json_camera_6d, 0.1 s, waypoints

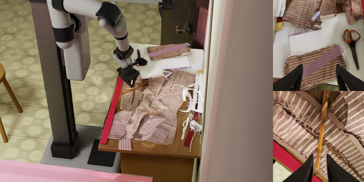R -29 -33 2232, 14 69 71, 64 49 -60, 19. L 164 -372 2387, -4 100 0, -100 -4 5, 51. Base. Camera 1453, 0 -77 -64
{"right": {"position": [-0.029, -0.033, 2.232], "rotation": [0.758, -0.535, 0.374, 0.638, 0.487, -0.596], "gripper": 0.019}, "left": {"position": [0.164, -0.372, 2.387], "rotation": [-0.046, -0.001, -0.999, -0.998, -0.037, 0.046], "gripper": 0.051}, "base": [0.000, 0.000, 0.000]}

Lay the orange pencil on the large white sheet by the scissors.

{"right": {"position": [-0.029, -0.032, 2.232], "rotation": [0.757, -0.539, 0.368, 0.639, 0.494, -0.590], "gripper": 0.020}, "left": {"position": [0.164, -0.373, 2.386], "rotation": [-0.051, 0.001, -0.999, -0.998, -0.032, 0.051], "gripper": 0.052}, "base": [0.000, 0.000, 0.001]}
